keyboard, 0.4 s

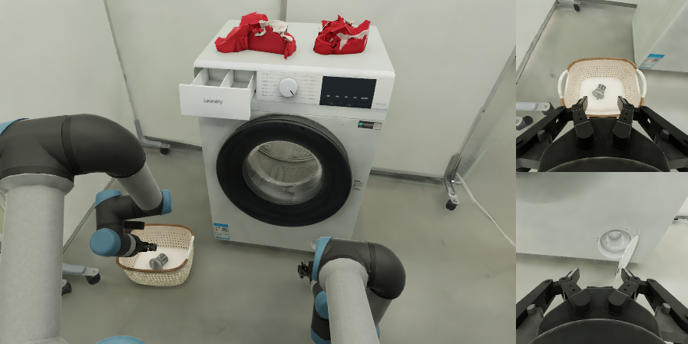R 234 1129 771, 3 46 89, 100 0 -3, 85. L -422 960 725, 4 82 57, 100 0 -7, 60. Camera 1218, 0 64 77, 100 0 0

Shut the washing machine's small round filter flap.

R> a13 w20
